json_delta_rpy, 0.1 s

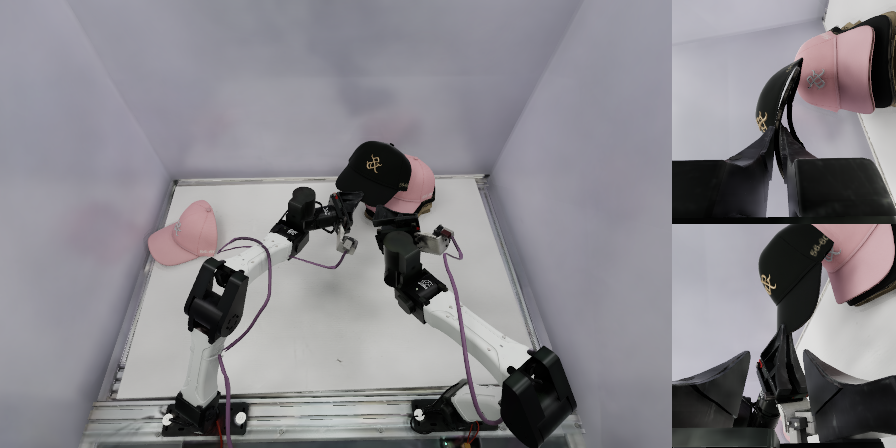R 407 -144 278, 97 -16 -17, -21 -29 -93, 59. L 512 -88 224, 32 -94 -12, 6 15 -99, 5. Camera -92 -18 985, 56 0 -83, -2 -100 -1

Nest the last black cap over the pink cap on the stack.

{"left": {"position": {"x": 2.3, "y": -11.0, "z": -6.3}, "rotation": {"roll": 0.2, "pitch": 0.1, "yaw": -0.9}, "grip": 0.00}}
